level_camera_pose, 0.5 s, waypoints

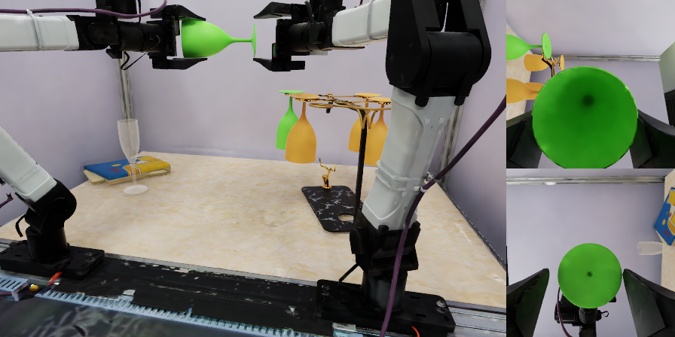R 19 -25 857, -52 1 86, 0 100 -1, 86. L -128 -22 851, 61 1 79, 1 -100 1, 81. Camera 403, 0 33 94, 100 0 0
R505494464448501586500600499086 L468494463561501579501400501081

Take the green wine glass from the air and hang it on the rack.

R501494465445502584500600498087 L468494463562502579502400501069
